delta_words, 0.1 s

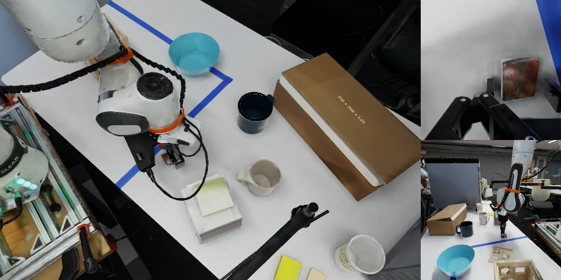R -112 826 369, -1 100 0, -46 0 89, 62. Camera 842, 0 89 46, 100 0 0

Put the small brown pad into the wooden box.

R up 1 tipaway 0 close 40
